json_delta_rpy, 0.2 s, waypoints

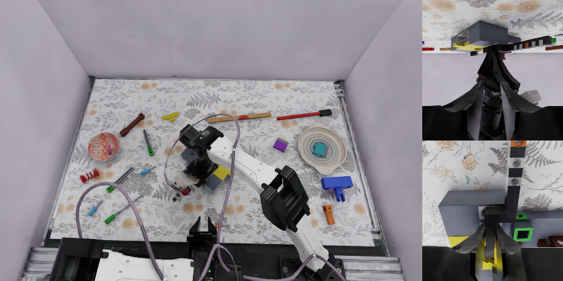R 293 46 65, -20 20 -96, 61 79 4, 12. L 118 37 131, 65 1 -76, -1 100 0, 23. Camera -5 10 909, 46 2 -89, 2 -100 0

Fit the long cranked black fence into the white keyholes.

{"right": {"position": {"x": 16.7, "y": 24.0, "z": 15.0}, "rotation": {"roll": 5.7, "pitch": -4.5, "yaw": 0.9}, "grip": 0.00}, "left": {"position": {"x": 0.1, "y": 0.1, "z": 0.1}}}
